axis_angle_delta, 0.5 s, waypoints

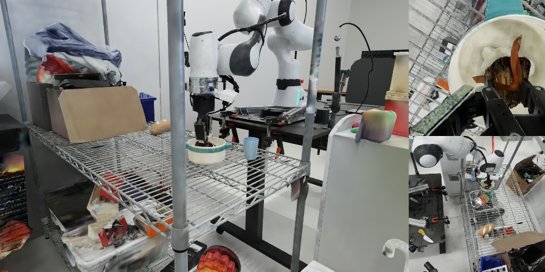R 729 177 46, 0 1 -100, 79 62 0, 26. Camera 1252 810 293, -62 -74 -25, -77 64 0

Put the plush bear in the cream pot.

position: -0.1 0.0 0.2; rotation: -0.17 -0.72 0.68 0.1; gripper: 6.6
